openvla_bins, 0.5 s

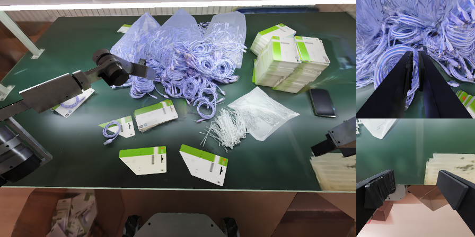R 446 93 418, 1 53 85, 100 1 -2, 72. L -140 -205 685, 23 -13 96, 94 27 -19, 8. Camera 552, -2 -52 -86

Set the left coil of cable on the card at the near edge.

128 128 128 128 128 128 255 129 124 115 129 129 130 2
